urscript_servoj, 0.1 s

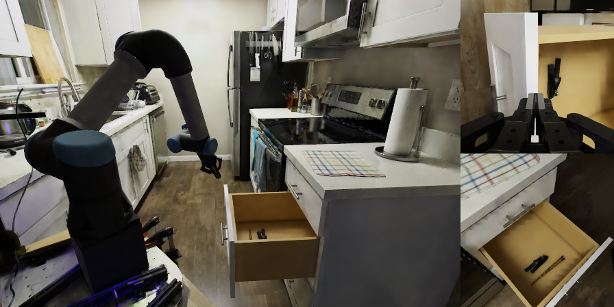R joints -165 -40 109 -168 -116 -33, 576 177 -121, 25 -38 -89, 65 -62 45, 1. Camera -123 -589 373, 68 65 -34, 69 -72 -1
servoj([-2.8881, -0.7066, 1.9011, -2.9301, -2.0236, -0.5690])
rq_move(251)

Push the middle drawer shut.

servoj([-2.8786, -0.4508, 1.8214, -3.1315, -2.1004, -0.5666])
rq_move(255)
